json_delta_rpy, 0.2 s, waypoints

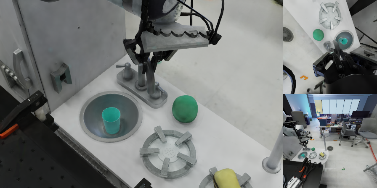R 637 141 150, -13 7 -99, -87 46 15, 21. Camera 160 -316 885, 44 44 -79, 71 -70 0

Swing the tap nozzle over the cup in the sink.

{"arm": {"position": {"x": -13.5, "y": 10.4, "z": 1.0}, "rotation": {"roll": 0.1, "pitch": -0.5, "yaw": -19.9}, "grip": 0.00}}
